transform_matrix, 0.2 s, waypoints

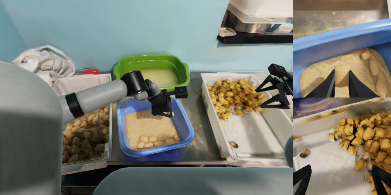R 466 -396 179, 19 58 -80, 95 -31 0, 89. L 431 -38 116, 0 -54 -84, -100 2 -1, 17. Base. Camera 62 59 585, 70 0 -71, 0 -100 1
right matrix: 0.249 0.951 0.186 0.466 0.756 -0.310 0.577 -0.396 0.606 -0.003 -0.795 0.179; gripper: 0.089
left matrix: -0.027 -1.000 -0.005 0.431 -0.840 0.025 -0.543 -0.038 0.542 -0.010 -0.840 0.116; gripper: 0.017
base: 0.000 0.000 0.000

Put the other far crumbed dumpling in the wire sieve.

right matrix: 0.249 0.951 0.185 0.466 0.756 -0.310 0.577 -0.396 0.606 -0.003 -0.796 0.179
left matrix: -0.024 -1.000 -0.008 0.430 -0.841 0.024 -0.541 -0.034 0.541 -0.006 -0.841 0.125; gripper: 0.015
